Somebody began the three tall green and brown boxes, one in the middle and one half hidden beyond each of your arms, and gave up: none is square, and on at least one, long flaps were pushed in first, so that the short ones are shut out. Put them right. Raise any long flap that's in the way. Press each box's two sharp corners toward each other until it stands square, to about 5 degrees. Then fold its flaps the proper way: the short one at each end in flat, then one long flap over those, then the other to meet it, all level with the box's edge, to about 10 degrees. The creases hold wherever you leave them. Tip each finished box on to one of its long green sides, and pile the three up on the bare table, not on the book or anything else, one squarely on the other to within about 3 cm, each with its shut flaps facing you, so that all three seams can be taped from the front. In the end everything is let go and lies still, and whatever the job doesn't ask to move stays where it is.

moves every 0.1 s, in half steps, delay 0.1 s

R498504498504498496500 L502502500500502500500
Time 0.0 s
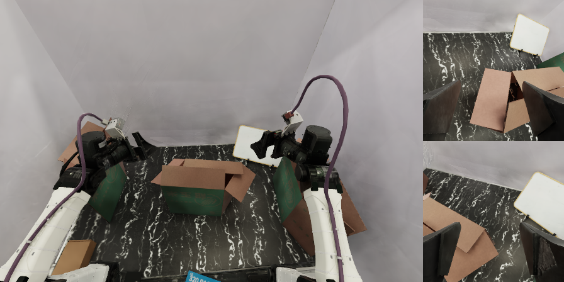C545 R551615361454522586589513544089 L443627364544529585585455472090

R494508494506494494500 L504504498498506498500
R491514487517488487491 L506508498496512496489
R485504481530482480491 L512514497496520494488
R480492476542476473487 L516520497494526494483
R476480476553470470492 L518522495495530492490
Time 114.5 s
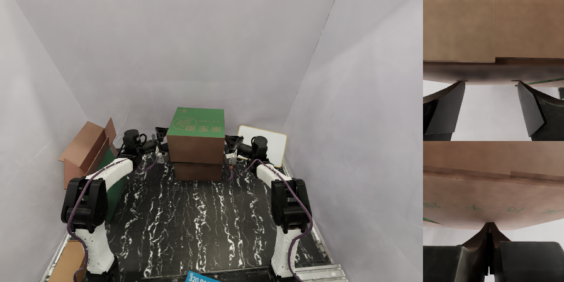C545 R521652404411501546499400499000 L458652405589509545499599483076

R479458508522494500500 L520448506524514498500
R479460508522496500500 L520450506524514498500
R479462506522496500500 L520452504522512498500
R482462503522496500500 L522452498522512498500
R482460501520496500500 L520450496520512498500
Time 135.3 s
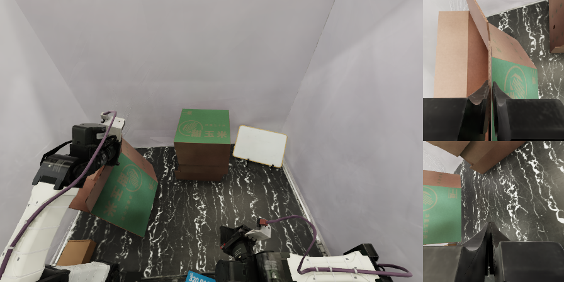C545 R516663302481534592570571488000 L419623351486552584595530497002

L546502427500496500499
L544504429498496502499
L544502429498500502499
L542502429500502502499
L540500429502502502499
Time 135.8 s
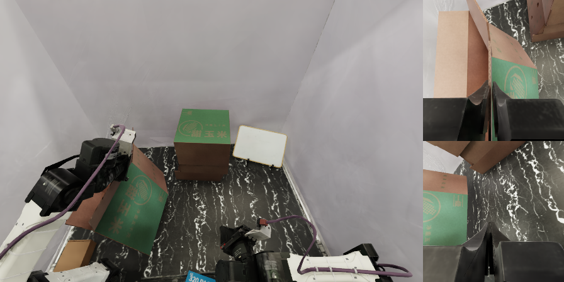C545 R516663302481534592570571488000 L433623338495553585595529487002

L538498429502504502499
L538498431502506504499
L537500435502508504499
L539496437504510504499
L541490439506512502499
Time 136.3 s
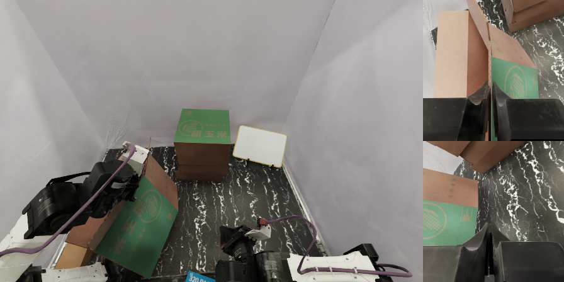C545 R516663302481534592570571488000 L447625323510554583591529470002

L536484445508512501499
L540480449508516501499
L546482453508520501499
L541484465508516501499
L551486470508522501499
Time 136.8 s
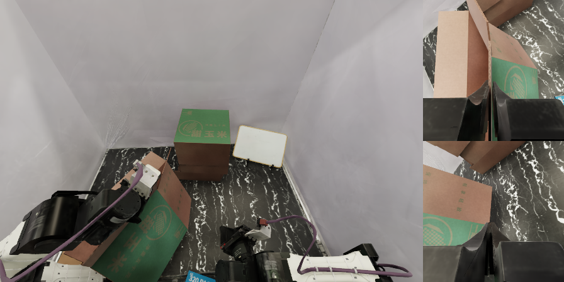C545 R516663302481534592570571488000 L458625310528554579582528451002

L560486473508528501499
L550484482508522501499
L565486485508530501499
L575490486506538502499
L593492491506548502499
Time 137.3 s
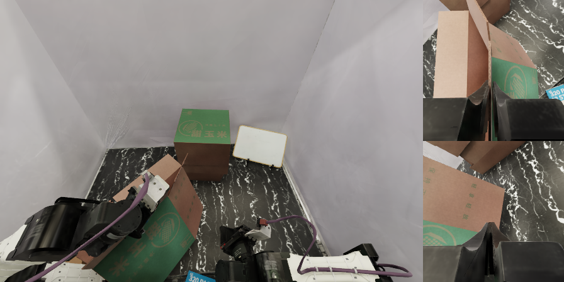C545 R516663302481534592570571488000 L466623305542553574573528438002

L605498496504556502499
L610500511504558502499
L613498523504560502499
L614494535506562500499
L615492539506564498499
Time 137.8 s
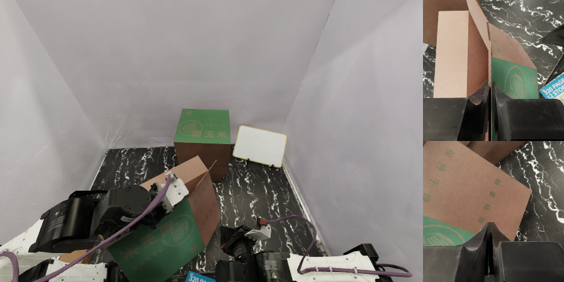C545 R516663302481534592570571488000 L482625307561556556550528418002

L594486529506552496499
L590476533507550492499
L587464537507550489499
L573458536507542487499
L573464542507540489499
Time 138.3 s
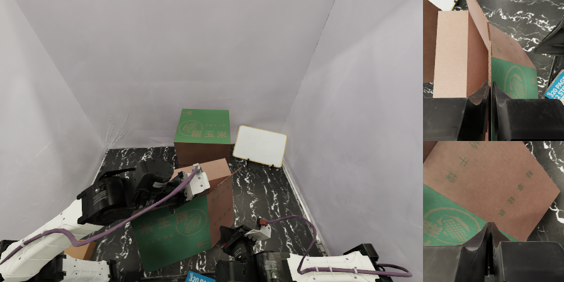C545 R516663302481534592570571488000 L495627317572558538527526407002

L568472533507540491499
L564470533507536491499
L554476530505532492499
L546478524505528492499
L539478517504524494499
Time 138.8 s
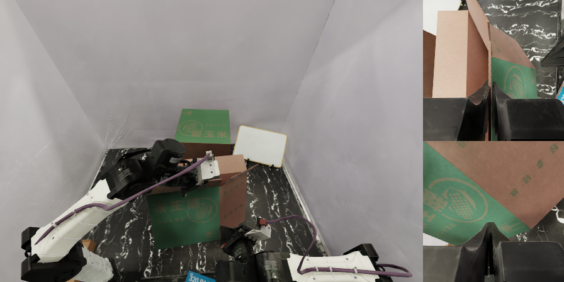C545 R516663302481534592570571488000 L504626324579556525512526404002

L531484512502520496499
L525486510502516496499
L519488508502514496499
L517490507500512498499
L519488510500512498499
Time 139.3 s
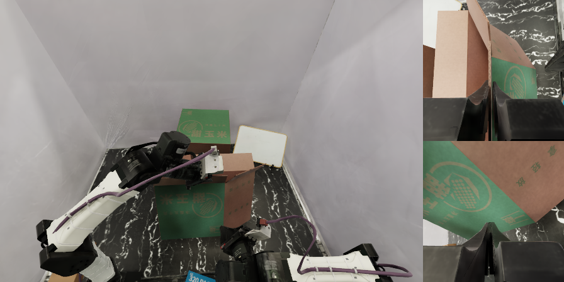C545 R516663302481534592570571488000 L507626327582555519505526404002

L523488512502512498499
L517494507500510498499
L512496503500508500499
L508494499
L508490499
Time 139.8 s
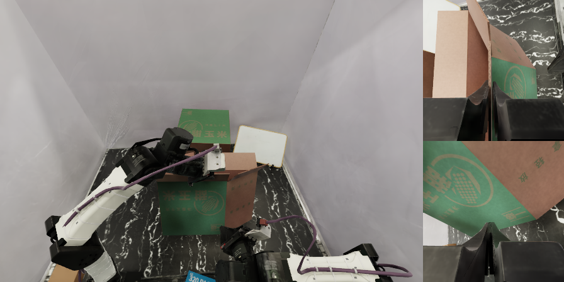C545 R516663302481534592570571488000 L509625328582555516501526404002

L510490499
L510492501
L508494501
L506498498
hold
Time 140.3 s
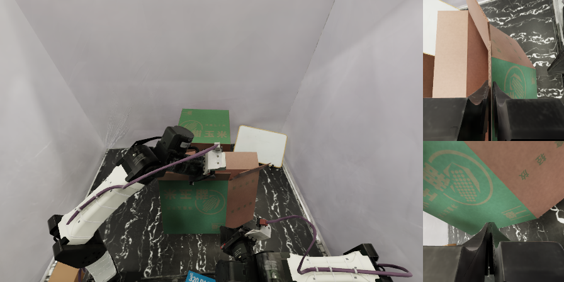C545 R516663302481534592570571488000 L510624328583554515500527404002

hold
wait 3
R500508502 L501504492
R500516504 L501506484
R499534512498500500500 L501514468
R497546518 L497522456
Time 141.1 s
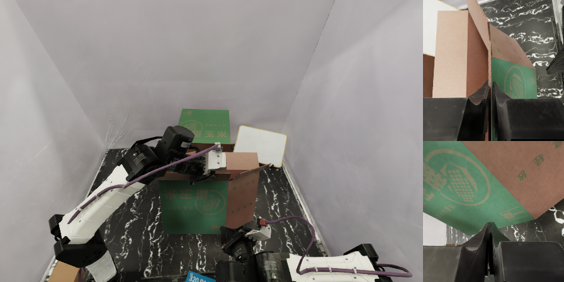C545 R517666303482534592571570488000 L510626328582555514499526403002

R492556521 L495518437
R484558519 L493502435507494492499
R476558520498494506500 L493494437507492489499
R474556522499494508500 L494496443507490489499
R472552522499494508500 L496504450505488490499
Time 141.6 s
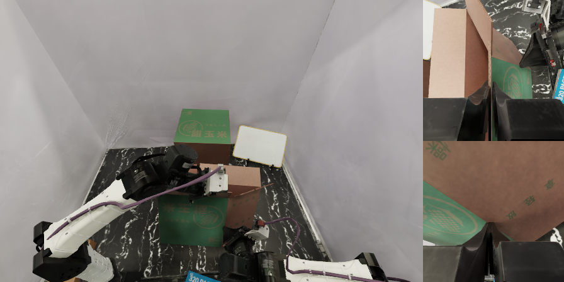C545 R520680308486535592572568485000 L510633314581557510494525403002

R471546518499492510500 L497508458505488490499
R469526512501492510500 L498504474503486490499
R469520510501492510500 L499504484503486490499
R473516508501494510500 L499500490503488490499
R477512506499494510500 L503498492503490490499
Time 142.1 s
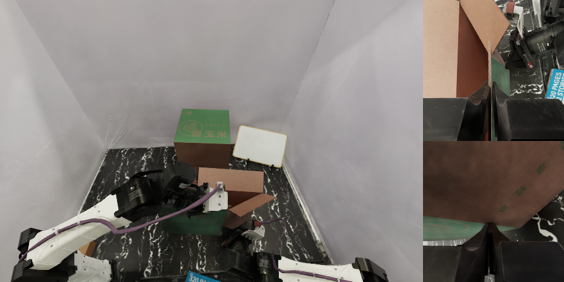C545 R519689310485535592571569486000 L509637307581558512496526404002

R480510502499494508500 L504502494503492490499
R480506502500494506500 L506506498503492490499
R482506501500496506500 L506508500501492490499
R482508501500496506500 L508510503501492490499
R484510499500496506500 L510514503501494492499
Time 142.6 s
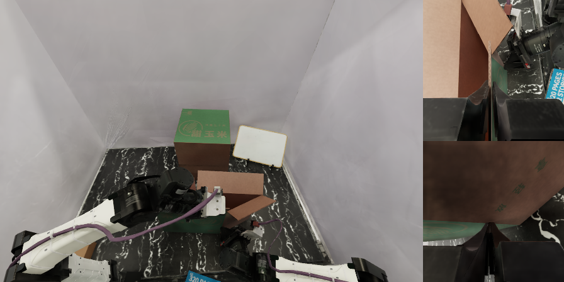C545 R518691311484535592571569486000 L508638306581557514497528404002

R486508499500496506500 L512516503501494492499
R488506499500496506500 L514518503499494492499
R488504499500496504500 L516518503498494494499
R488502499 L518518503498494494499
R488502499 L518518505498494496499
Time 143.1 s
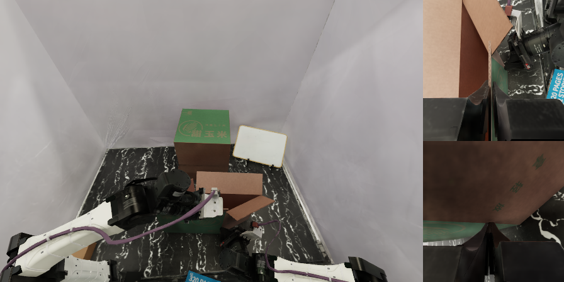C545 R518692311484534592570570486000 L507639306582555514498528404002

R488502499 L518518503498496496499
R488502499 L518518503498496496499
R488500499 L518518503498496496499
R490498499 L518518503498496496499
R492496499 L516518503
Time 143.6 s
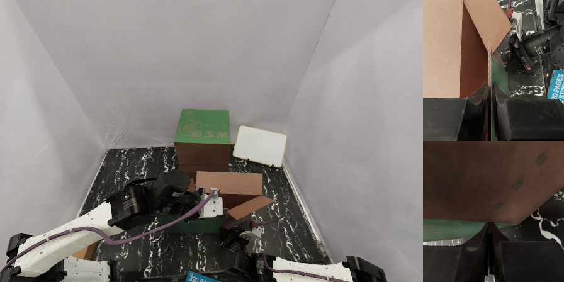C545 R517693311483534592571569487000 L507639306583554515498529404002

R492496499 L518518503
R494496500 L516518503
R494496500 L516518503
R496496500 L516518503
L514520501
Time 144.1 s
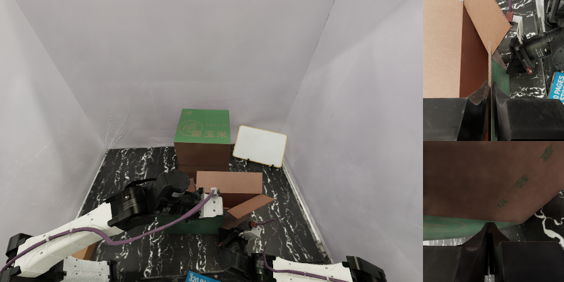C545 R516693311481535592570571488000 L508638306583553516499529404002

R504498502 L512520501
R504498502 L510522501
R504498502 L510522501496498502499
R506498502 L508522501496498504499
R506498502 L506524498496498504499
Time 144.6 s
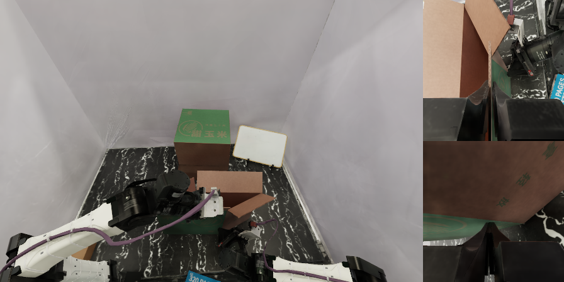C545 R516693311481535592570571488000 L508638306584552516500530405002

R506500502 L506524498494498504499
R504502500 L506524498494498504499
R504502500 L506524498494498504499
R504500502 L506524498496498504499
R504498502 L506524498496498506499
R504498500 L506524498496498506499
R504498500 L504524500494498506499
R504500502 L504524500494496506499
R504500500 L504524500494496506499
R504498494 L500524500496498504499
R505496486498502500500 L494524500496498502499
R512486477494502498500 L486524499498500498499
R512476469490502497500 L476524496500500496499
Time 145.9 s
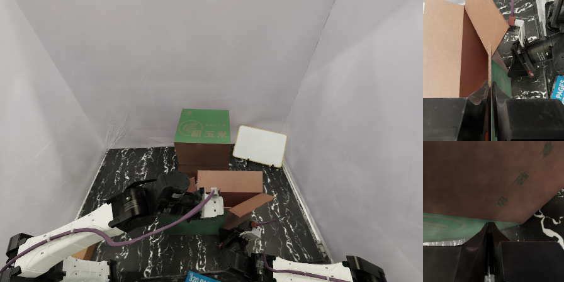C545 R517693310483536592571569486000 L509638306585550516500531405002

R519456465482502499500 L476522496500502498514
R527444466474504498500 L480520496498502500506
R541442467468504494500 L486514501498500502516
R547450462461502491500 L486504503500500500509
R552462456455498486500 L484500503500498502525
